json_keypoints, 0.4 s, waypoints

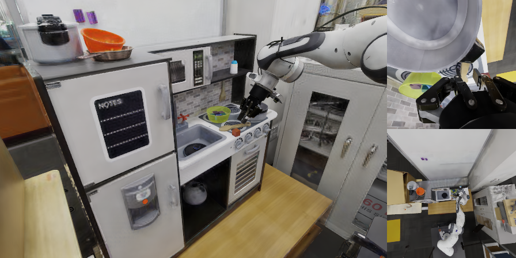R 730 -274 37, 21 48 -85, -91 41 1, 32. Camera 221 457 469, 67 -57 -48, -66 -75 -3
{"arm": {"points": [704.0, -331.4, 138.9, 753.4, -284.5, 36.7, 705.9, -262.9, 37.0]}}

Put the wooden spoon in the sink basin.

{"arm": {"points": [708.5, -320.4, 118.2, 757.4, -272.8, 16.3, 711.1, -251.8, 16.6]}}
